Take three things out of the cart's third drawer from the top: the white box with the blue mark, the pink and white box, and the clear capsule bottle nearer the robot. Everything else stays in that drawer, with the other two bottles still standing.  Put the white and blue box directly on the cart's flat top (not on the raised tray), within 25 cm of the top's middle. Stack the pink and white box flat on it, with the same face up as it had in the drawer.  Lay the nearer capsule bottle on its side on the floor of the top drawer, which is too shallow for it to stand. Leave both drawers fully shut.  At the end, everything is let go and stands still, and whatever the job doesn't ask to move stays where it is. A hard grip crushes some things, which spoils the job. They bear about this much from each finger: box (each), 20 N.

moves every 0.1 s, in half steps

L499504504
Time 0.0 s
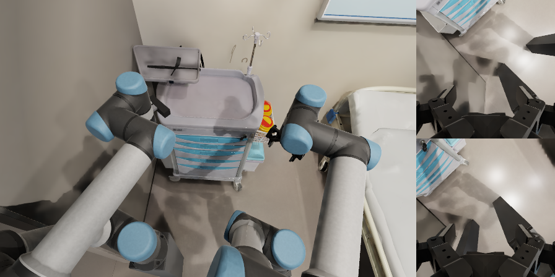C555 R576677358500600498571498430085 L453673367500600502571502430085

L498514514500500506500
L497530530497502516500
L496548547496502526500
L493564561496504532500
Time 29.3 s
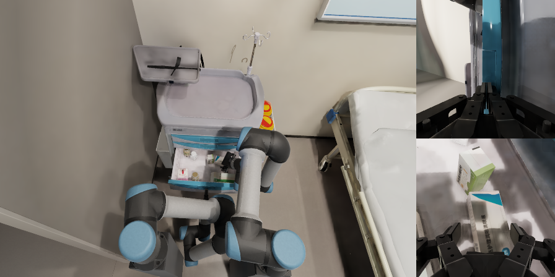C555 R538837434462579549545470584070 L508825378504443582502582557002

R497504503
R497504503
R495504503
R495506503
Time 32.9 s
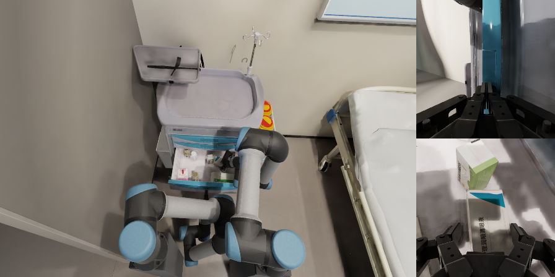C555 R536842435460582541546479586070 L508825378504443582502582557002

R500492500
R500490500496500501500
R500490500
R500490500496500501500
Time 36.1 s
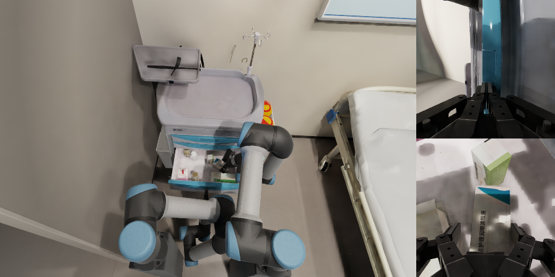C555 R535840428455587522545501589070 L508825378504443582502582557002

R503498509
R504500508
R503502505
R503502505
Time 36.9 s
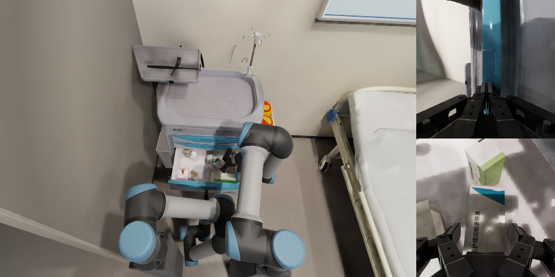C555 R536840429455587522545500589070 L508825378504443582502582557002

R502508501
R500506500
R500506500
R500506500
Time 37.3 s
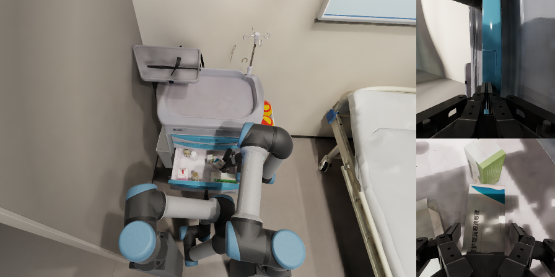C555 R536842430455587522545500589070 L508825378504443582502582557002

R500506500
R500506500
R500506500
R500506500
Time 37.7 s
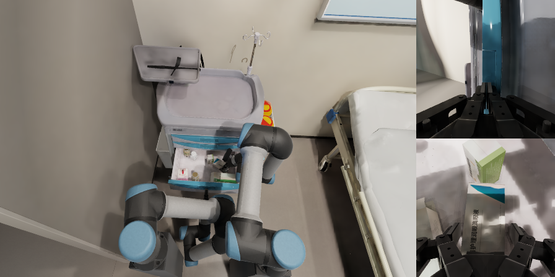C555 R536843430455587522545500589070 L508825378504443582502582557002

R501506498
R501506498
hold
hold
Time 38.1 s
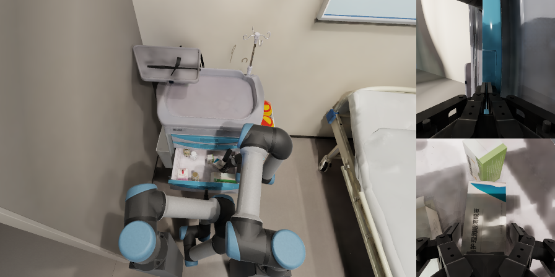C555 R536843429455587522545501589070 L508825378504443582502582557002

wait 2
R497500501500504500500
R497500501
R495500503500506500500
R494500500500506500500
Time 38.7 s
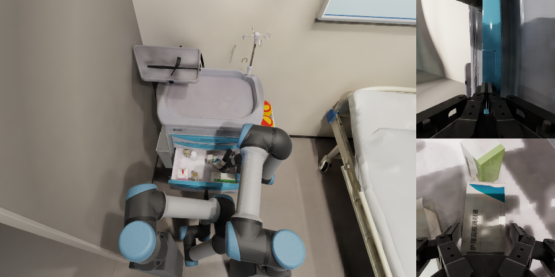C555 R536843430456587523547501588070 L508825378504443582502582557002

R491500501500508500500
R494500500
R496500499
hold
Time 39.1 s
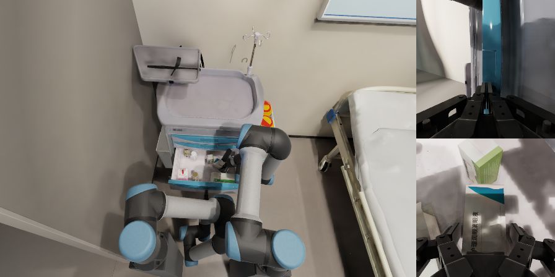C555 R535843430456587525550500587070 L508825378504443582502582557002

hold
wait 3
R498500499500500500481
R498500499500500500481
R498500499500500500482
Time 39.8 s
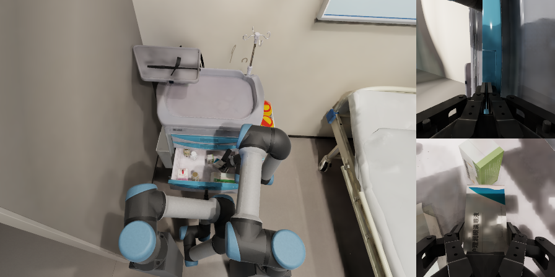C555 R535843430456587525550500587054 L508825378504443582502582557002

hold
hold
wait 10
R500474500
R502446501
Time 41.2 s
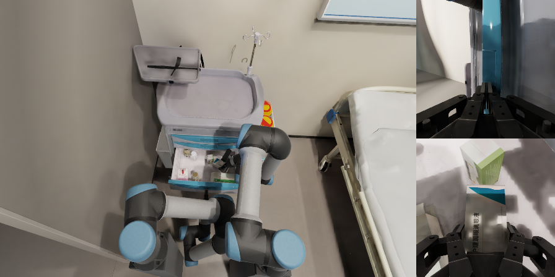C555 R535843430456587525550501587052 L508825378504443582502582557002

R502430501
R502434501
R502448494
R501456490
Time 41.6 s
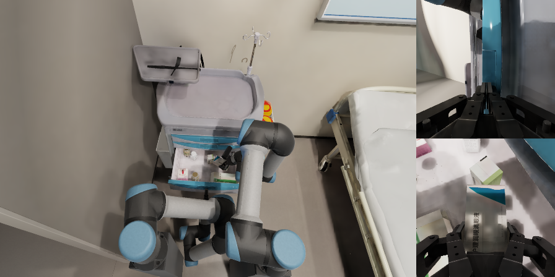C555 R534832428456587524550501587052 L508825378504443582502582557002

R501462484
R503462484
R504454489
R504446495
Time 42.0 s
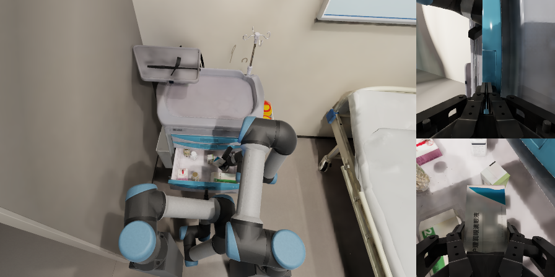C555 R534826424456587524550501587052 L508825378504443582502582557002

R502408501503504499500
R501378503503508499500
R499366502502520501500
R496380499502526501500
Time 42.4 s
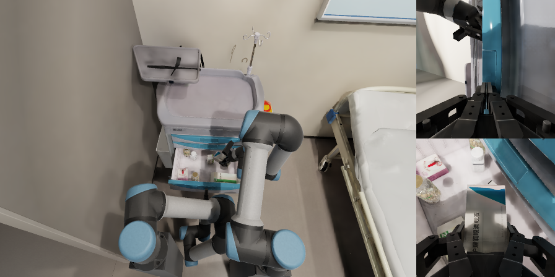C555 R534807423458587527556501583052 L508825378504443582502582557002

R492388493502536501500
R488386492503540499500
R486384491502544501500
R486384491502544501500
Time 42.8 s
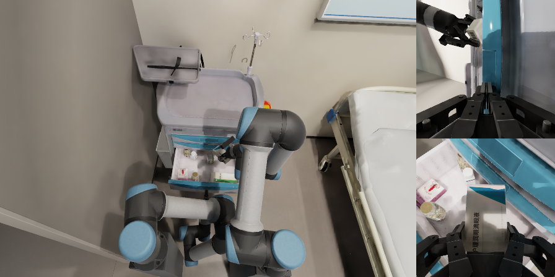C555 R531788420467587537575501566052 L508825378504443582502582557002

R487384489502544501500
R487384489501544498500
R487384489501544498500
R485382489502544501500
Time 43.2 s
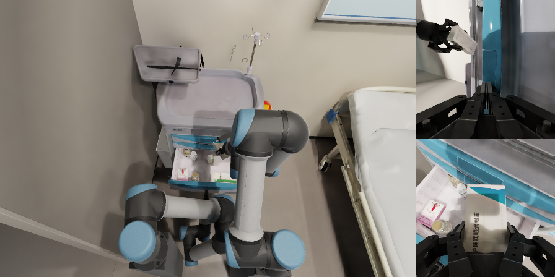C555 R529768418479587544590500543052 L508825378504443582502582557002

R485384487502544501500
R485384487502544501500
R485384487501544498500
R488384486502538501500
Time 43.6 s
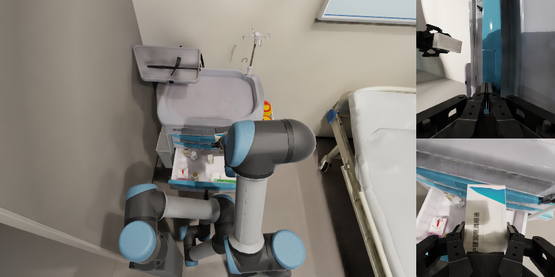C555 R526749415492587549599500517052 L508825378504443582502582557002

R492424491502522501500
R499464497502506501500
R499494502
R499494502
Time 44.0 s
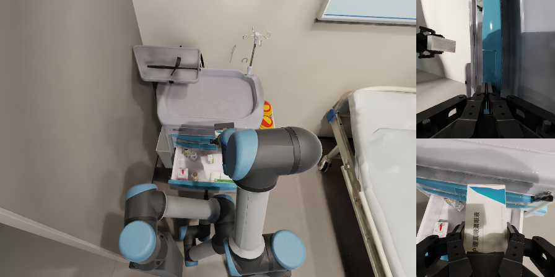C555 R526742414494587549599500511052 L508825378504443582502582557002

R499494502
R499494502
R499496502
hold
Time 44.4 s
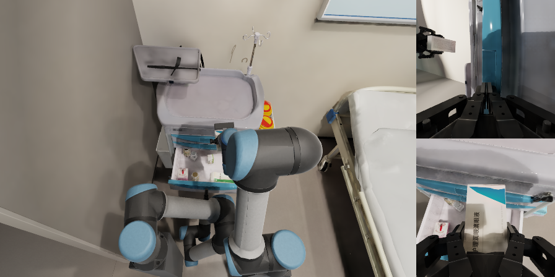C555 R526742414494587550599500511052 L508825378504443582502582557002

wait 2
R500498515
R499498550498492499500
R498498598497484497500
R500498639495476496500
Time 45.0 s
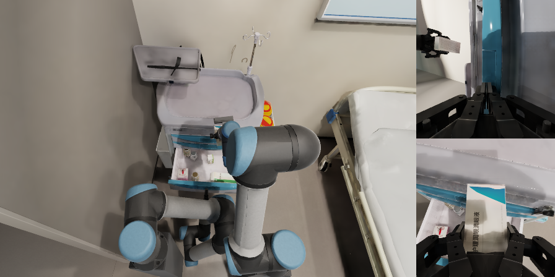C555 R525741425492587549598499517052 L508825378504443582502582557002

R504496661495474496500
R510494662495474496500
R514494649495474496500
R515496620496478499500
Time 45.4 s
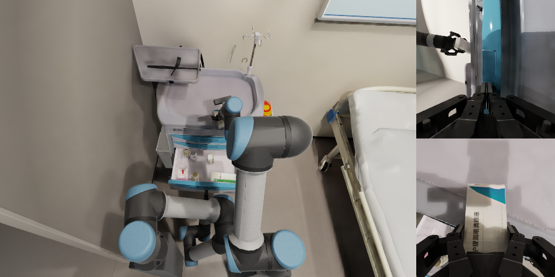C555 R526739451487588545595497531052 L508825378504443582502582557002

R513500578498486499500
R508506534
R505508506
R504510499
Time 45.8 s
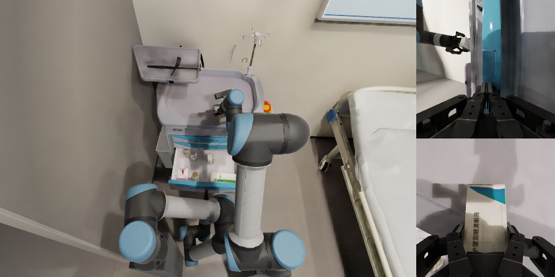C555 R527738460485588544593497537052 L508825378504443582502582557002

R504508499
R504508499
R503508499
R503506499
R502504501
hold
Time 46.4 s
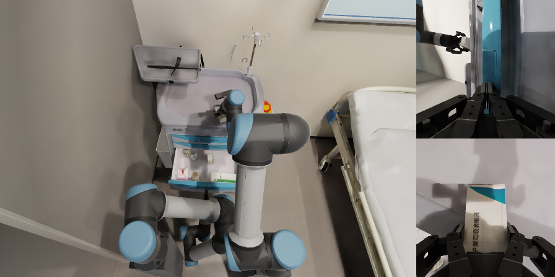C555 R527738460485589544593497537052 L508825378504443582502582557002

hold
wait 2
R501516536501506503500
R503546604505516506500
R505560630508522509500
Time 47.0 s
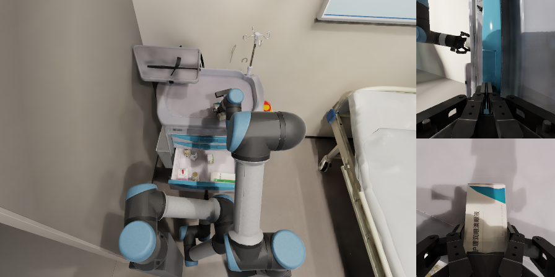C555 R528743470485588546595499532052 L508825378504443582502582557002

R505542585505514506500
R500514525501506503500
hold
R499496502
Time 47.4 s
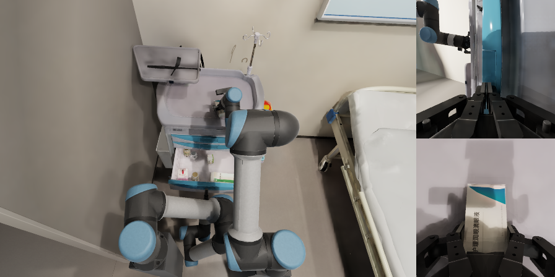C555 R528747477486587547596500528052 L508825378504443582502582557002

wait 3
R500500500
R500502500
R500504500
R498506499
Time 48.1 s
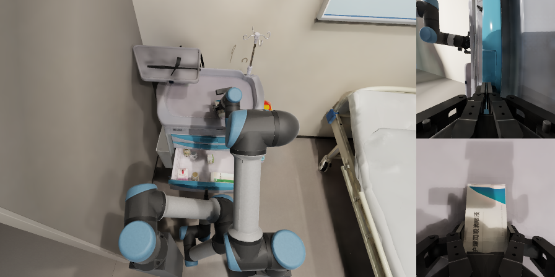C555 R528747477486587548596500527052 L508825378504443582502582557002

R498508499
R498508499
R500510500
R500508500
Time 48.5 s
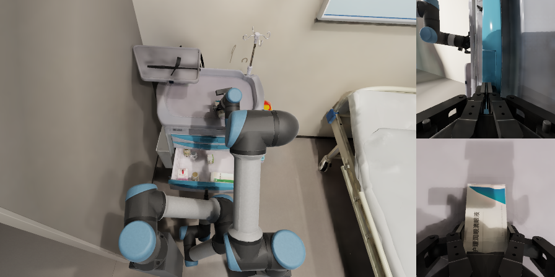C555 R528748477486587548596500527052 L508825378504443582502582557002

R500508500
R500508500
R500510500
R498510499
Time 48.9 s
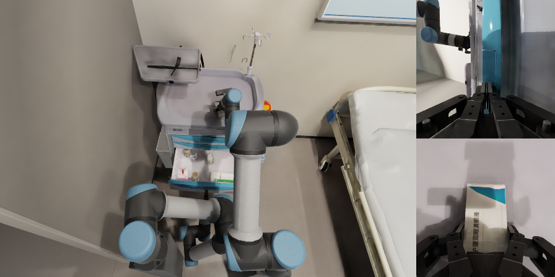C555 R528748478486587548596500527052 L508825378504443582502582557002

R500500500
hold
hold
hold
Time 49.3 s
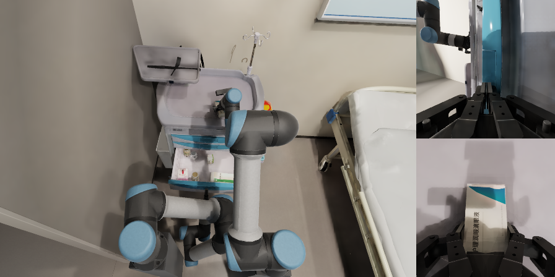C555 R528748478486587548596500527052 L508825378504443582502582557002

R500502500500500500528
R500500500500500500528
R500500500500500500528
R500498500500500500516
